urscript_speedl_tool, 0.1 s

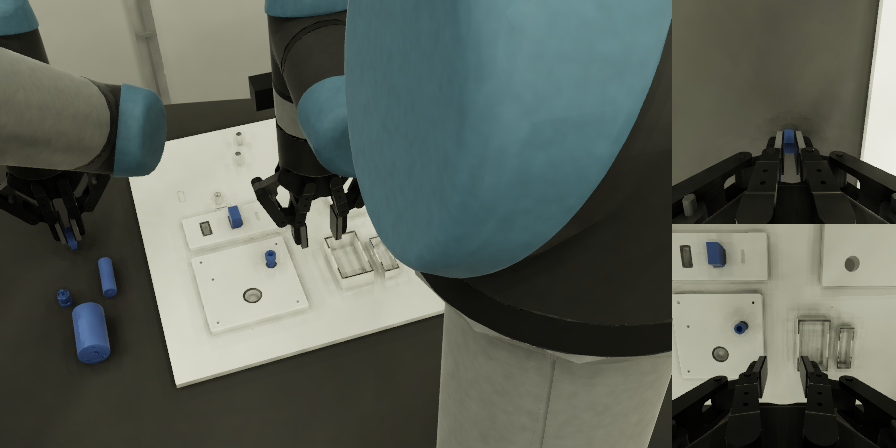R -20 626 581, 0 100 0, 95 0 32, 31. L -316 676 630, 0 100 0, 94 0 33, 9. Camera 716, 0 73 68, 100 0 0

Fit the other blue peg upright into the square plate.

speedl(in_tool([-0.122, 0.237, -0.009, 0.00, 0.00, 0.00]), a=5) # right
rq_move(163) # right
speedl(in_tool([-0.047, 0.232, -0.097, 0.00, 0.00, 0.00]), a=5) # left
rq_move(254) # left
